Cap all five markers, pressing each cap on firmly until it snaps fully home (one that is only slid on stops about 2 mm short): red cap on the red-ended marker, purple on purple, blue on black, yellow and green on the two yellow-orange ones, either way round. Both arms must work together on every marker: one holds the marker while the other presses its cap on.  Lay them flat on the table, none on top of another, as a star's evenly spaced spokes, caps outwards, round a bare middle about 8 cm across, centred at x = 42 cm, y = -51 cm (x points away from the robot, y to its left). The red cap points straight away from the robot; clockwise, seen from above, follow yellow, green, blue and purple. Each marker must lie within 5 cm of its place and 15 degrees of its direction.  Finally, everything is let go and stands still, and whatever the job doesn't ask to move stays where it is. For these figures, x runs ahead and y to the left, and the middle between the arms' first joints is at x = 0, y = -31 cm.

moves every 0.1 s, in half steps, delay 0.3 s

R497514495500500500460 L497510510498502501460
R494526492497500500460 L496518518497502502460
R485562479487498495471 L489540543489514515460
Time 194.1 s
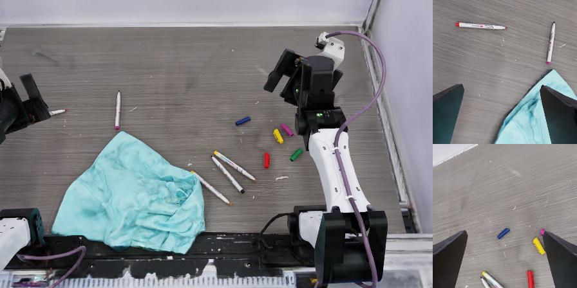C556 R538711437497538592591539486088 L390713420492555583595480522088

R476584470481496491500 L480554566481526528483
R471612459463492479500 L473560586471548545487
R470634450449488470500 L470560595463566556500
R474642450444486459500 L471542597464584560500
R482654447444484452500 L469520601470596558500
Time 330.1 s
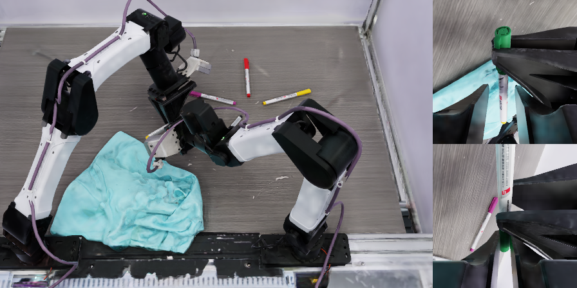C556 R475741436449552569469414541013 L470741430539586467552450430033

L502500496
L499492498
L497486502
R510502490 L493478507
R522506482 L490472510
R557510474488512501490 L465468510503494500500
R592516464477522502490 L440468509504490502500
R623522466458542503490 L417468505512478504500
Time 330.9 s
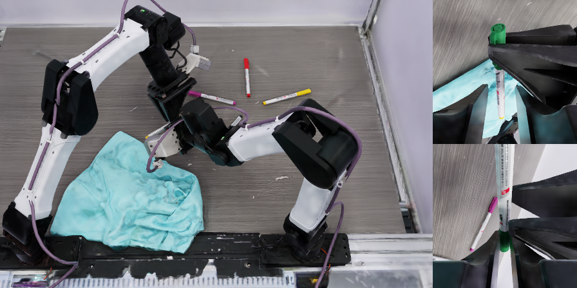C556 R475741436449552569469414541013 L470736431540586469551451429033

R637534469441558503490 L410454505527470503500
R644554468424574503490 L410450508543460501518
R646556470413584505490 L416454516553452502518
R644550468412594511490 L411470519558438503513
R644556464409600513490 L404480527562428505500
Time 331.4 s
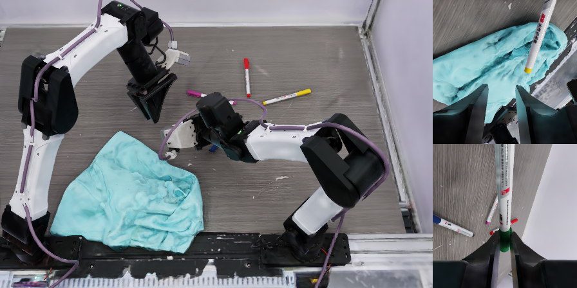C556 R494740435463563569483423562013 L456730427540588476561454435037

R640566455407604515490 L395484528565418505500
R635568448407606517490 L390478534570412505500
R628566446413606520490 L385476535572406501500
R620562444419606521490 L380474534572402501500
R598568445434586518490 L371472533570402499500
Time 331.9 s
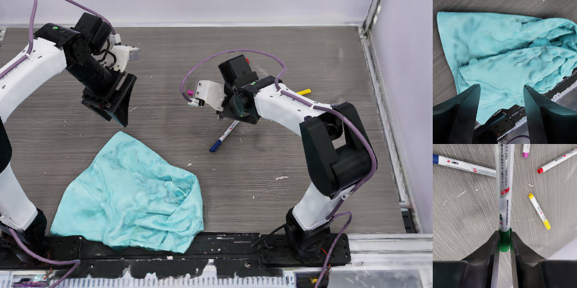C556 R520744439493588547536458583013 L436724421539590520584475453051

R576572448446568514490 L364466530568402498500
R541564451463540509490 L353462528565408498500
R515550462476520507490 L344458523560414499500
R497526472487508506490 L362462520546434499500
R493516476492504506490 L383466519533452501500
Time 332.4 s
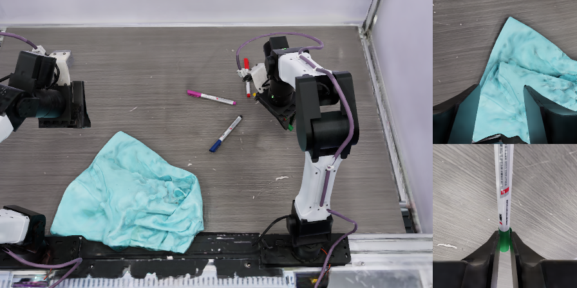C556 R542756435502599515578489561013 L413719418516572567598483495051

R495514476491504504490 L423474523520474503500
R497514475491504504490 L453488524511490505500
R496514473491504504490 L479494522506500505500
R496514473491504504490 L490494524506502505500
R499514474490504503490 L493496525506502505500
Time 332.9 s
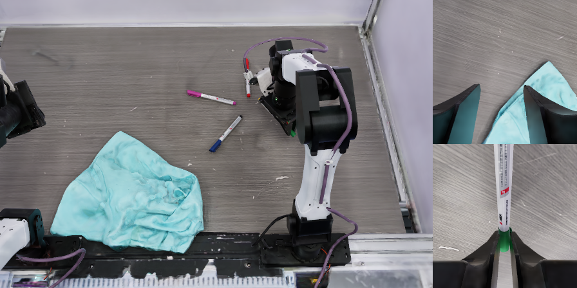C556 R542758435501599513580491560013 L391713417492558581595479524051

R500512476491502501490 L492494523507502507500
R502508482493502500490 L492494523507500507500
R501506484 L490494524507500507500
R501502492 L489496523506498505500
R499502496 L493498517
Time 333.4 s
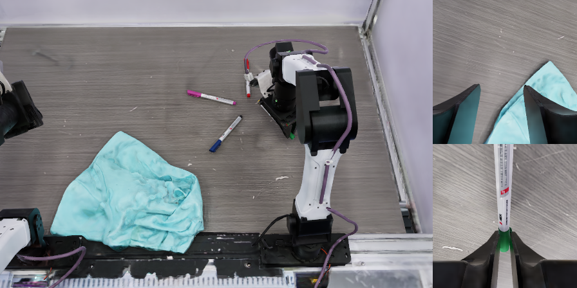C556 R542759433500599511581494559013 L392713417494557582595479522051

R500500497 L495500511
L496498505
L496498501
hold
L498500497
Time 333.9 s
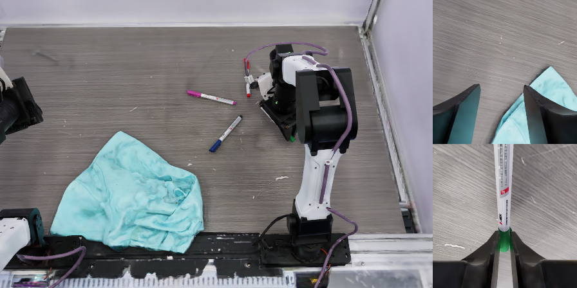C556 R542760432500600509581495558013 L391713420493555583596480521051

L498502497
hold
hold
hold
hold
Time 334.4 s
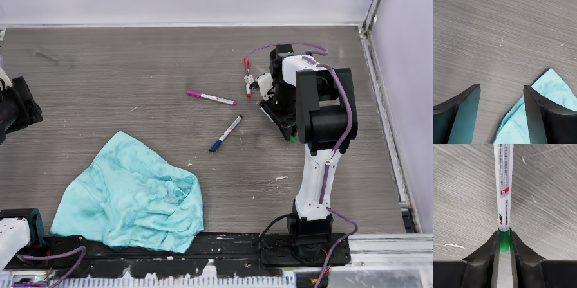C556 R542760432500600509581495558013 L390713420493555583596480521051

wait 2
R500510497497500500490
R501520494492500499490
R501532492489500498490
R502538489486500498490
R501530492489500498490
R501522494492500499490
R500512497
R500508500497500500490
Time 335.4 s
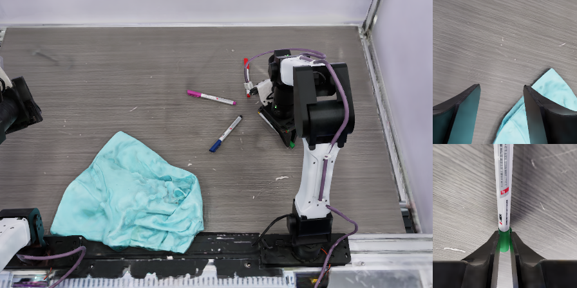C556 R542765429500600501581499559013 L390713420492555583596481522051

R501504502500500500518
R501502502500500500518
R500502503500500500517
R505502507
R505502507
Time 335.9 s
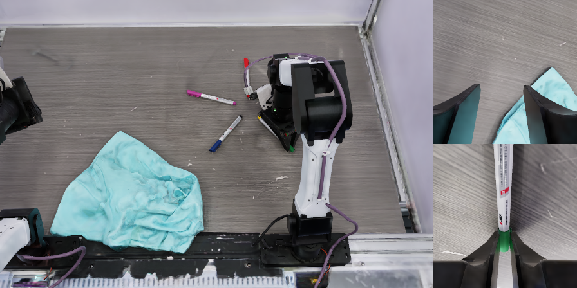C556 R541767428499600497581502558027 L390713420492555583596481522051

R505502507
R505502507
R504490512506498498500
R503480518510498497500
R503458525519498499500
